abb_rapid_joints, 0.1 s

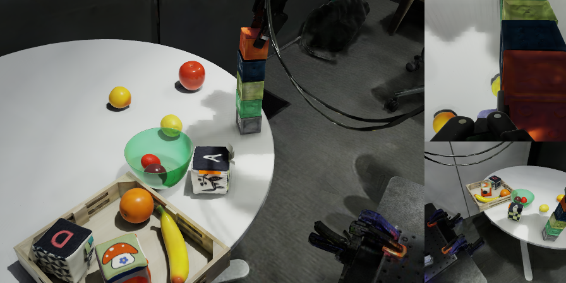R joints -47 26 9 -102 24 129 -94, 566 -362 259, 28 25 -93, -65 76 1, 52. Camera 149 545 830, 38 -64 -66, -86 -51 0
MoveAbsJ [-47.4,26.4,9.3,-101.8,23.7,129.3,-93.6], vmax, fine, tool0;
g_MoveTo 51.8;

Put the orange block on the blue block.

MoveAbsJ [-47.3,26.0,9.5,-103.0,23.9,130.9,-93.9], vmax, fine, tool0;
g_MoveTo 12.9;
